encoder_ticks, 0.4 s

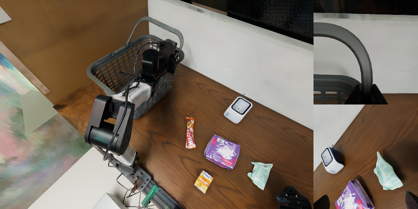R joints 2 30 29 -30 1 47, 244 -243 210, 86 1 -51, -35 -71 -61, 75. L joints 21 87 54 34 23 -1, 463 356 331, 100 -4 2, -4 -100 -1, 12. Camera -30 69 755, 44 36 -83, 63 -78 0
2066,2386,2382,1704,2058,2585,75,2285,3035,2662,2436,2311,2036,12

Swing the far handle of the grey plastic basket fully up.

2066,2386,2382,1704,2058,2585,75,2291,3031,2663,2448,2304,2025,7
